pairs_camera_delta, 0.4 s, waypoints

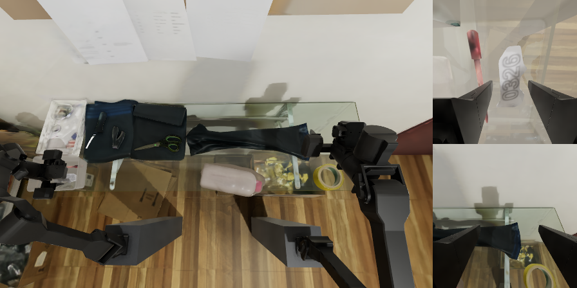R 326 -33 606, 1 -55 84, 100 0 -1, 85. L -637 136 851, 5 31 95, 3 95 -32, 51. Camera 861, -2 -30 -95

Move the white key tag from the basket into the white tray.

R: rotation rx=+0.0 ry=+0.0 rz=+0.0 | L: position x=+0 y=+3 z=+8 rotation rx=+0.1 ry=-0.1 rz=+0.0 grip=-40
